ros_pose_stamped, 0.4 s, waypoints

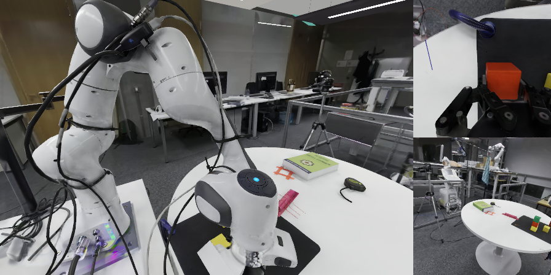R 308 -398 47, -1 0 -100, -7 100 0, 51. Camera 113 -578 575, 43 82 -37, 88 -48 -3
pose: {position: {x: 0.3081, y: -0.3981, z: 0.0472}, orientation: {x: 0.036, y: -0.999, z: 0.001, w: 0.003}}
gripper: {position: 0.0510}

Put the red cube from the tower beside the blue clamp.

pose: {position: {x: 0.3142, y: -0.4025, z: 0.0298}, orientation: {x: 0.036, y: -0.999, z: 0.001, w: 0.004}}
gripper: {position: 0.0112}
